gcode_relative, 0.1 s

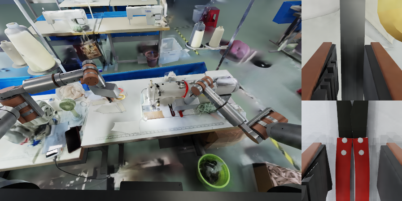R 639 -199 22, 26 5 -96, 15 -99 -1, 26. L 649 262 124, 18 -4 -98, -19 -98 0, 13. Base. Head 0 50. Camera 156 4 716, 63 1 -78, 1 -100 0

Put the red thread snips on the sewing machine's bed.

T1 G91 G1 X-0.7 Y1.7 Z1.9 A0.1 B-0.3 C0.3 S33.6
T2 G91 G1 X2.6 Y-4.6 Z-3.5 A0.0 B0.0 C-0.6 S0.0
